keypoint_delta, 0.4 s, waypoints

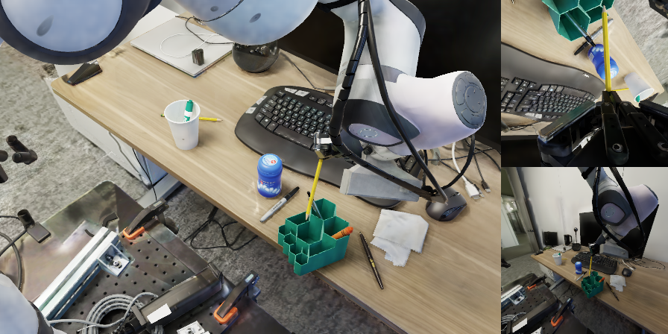R 134 597 597, -37 77 52, -93 -33 -17, 6. Camera 817, -1 73 69, 100 1 0

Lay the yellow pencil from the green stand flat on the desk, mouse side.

R560480459531539420543550415
